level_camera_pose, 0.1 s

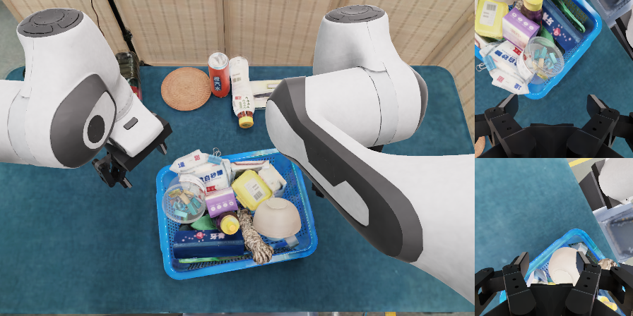R 176 609 207, 11 94 -33, -47 -24 -85, 60. L -181 597 228, 7 99 -15, -63 -7 -77, 85. Camera 854, 0 92 38, 100 0 0
R544652302511594467453476415060 L455649307507599485437493423085

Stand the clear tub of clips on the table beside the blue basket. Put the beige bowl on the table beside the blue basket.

R534660309511587452436469429060 L461655311510597479420495441085
